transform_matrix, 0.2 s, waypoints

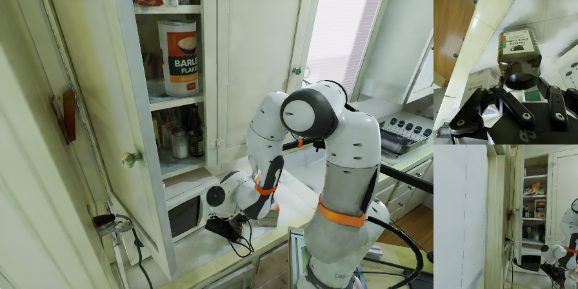R 321 -241 126, -15 -51 -85, 96 -27 -1, 61. Camera 234 466 940, 21 -83 -51, -97 -24 0
matrix: 0.222 0.964 -0.148 0.321 0.817 -0.266 -0.512 -0.241 -0.533 -0.007 -0.846 0.126; gripper: 0.061

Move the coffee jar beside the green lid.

matrix: 0.216 0.966 -0.141 0.318 0.819 -0.258 -0.512 -0.240 -0.531 -0.005 -0.847 0.136; gripper: 0.020
